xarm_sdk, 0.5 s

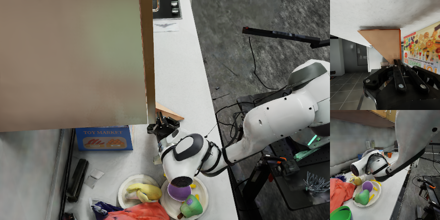R 650 -99 111, 1 -98 -22, 100 1 1, 8. Camera 793 631 1064, -14 -61 -78, -98 21 1
arm.set_servo_cartesian([649.6, -98.6, 111.1, 176.4, 77.3, 86.9])
arm.set_gripper_position(80)

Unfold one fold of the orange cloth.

arm.set_servo_cartesian([650.5, -101.1, 109.6, 180.1, 78.0, 90.4])
arm.set_gripper_position(0)
